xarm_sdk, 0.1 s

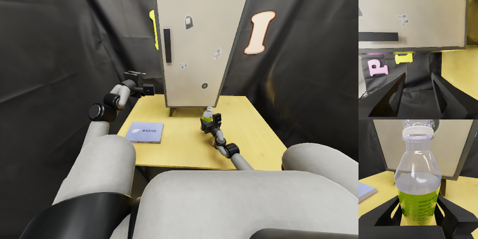R 538 -108 136, 93 36 -1, 36 -93 1, 58. L 557 235 383, 92 -37 -14, -13 5 -99, 59. Base. Camera 63 61 597, 71 1 -70, 0 -100 -1
right.set_servo_cartesian([537.8, -108.3, 136.0, 151.7, -89.3, 49.1])
right.set_gripper_position(546)
left.set_servo_cartesian([556.9, 234.5, 383.0, -97.8, 0.0, -111.9])
left.set_gripper_position(556)
base.move(0.0, 0.0, 0.0)

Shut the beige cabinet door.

right.set_servo_cartesian([524.8, -126.5, 139.2, 39.3, -89.1, 159.8])
right.set_gripper_position(525)
left.set_servo_cartesian([556.9, 234.4, 382.8, -97.8, 0.0, -112.0])
left.set_gripper_position(563)
